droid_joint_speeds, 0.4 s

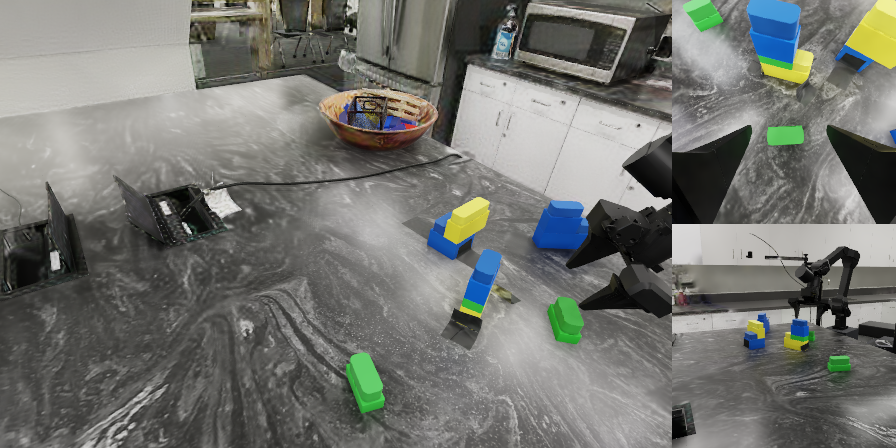R joints -6 73 46 -33 -13 -21, 306 5 94, 50 17 -85, 32 -95 0, 86. Camera 386 575 494, 43 -69 -58, -84 -55 4

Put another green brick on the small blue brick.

[-0.14, -0.24, -0.32, 0.11, -0.15, -0.22, 0.00]
